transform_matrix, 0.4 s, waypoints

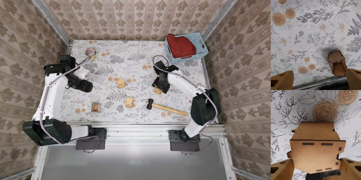R 308 -147 68, -2 1 -100, -53 -85 0, 54. L 271 333 173, 7 -3 -100, -26 -97 1, 66. Camera 23 21 850, 33 0 -94, 2 -100 1
right matrix: 0.849 -0.528 -0.018 0.308 -0.528 -0.849 0.012 -0.147 -0.022 0.000 -1.000 0.068; gripper: 0.054
left matrix: 0.963 -0.258 0.075 0.271 -0.256 -0.966 -0.028 0.333 0.079 0.008 -0.997 0.173; gripper: 0.066

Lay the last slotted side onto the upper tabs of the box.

right matrix: 0.848 -0.526 -0.063 0.288 -0.528 -0.849 -0.011 -0.156 -0.048 0.043 -0.998 0.045; gripper: 0.043
left matrix: 0.961 -0.266 0.075 0.271 -0.265 -0.964 -0.031 0.332 0.081 0.010 -0.997 0.173; gripper: 0.067
